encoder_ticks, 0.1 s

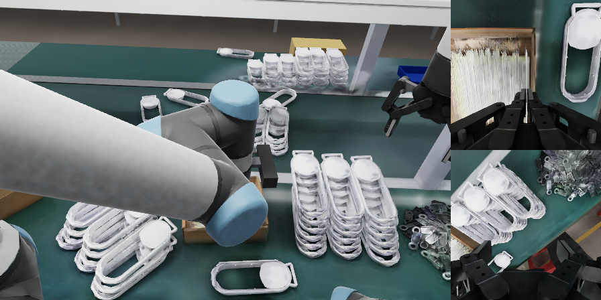R joints -204 -116 117 -90 -89 18, 330 -284 302, -2 2 -100, -67 -75 0, 85. L joints -237 -88 131 -133 -90 27, 329 29 90, 0 0 -100, -100 -10 0, 2. Camera -92 39 632, 76 0 -65, 3 -100 3
-271,731,3381,1026,1032,2254,85,-649,1042,3543,537,1026,2360,2

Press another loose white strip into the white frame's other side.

-271,731,3381,1026,1032,2254,85,-667,1017,3546,558,1026,2342,2
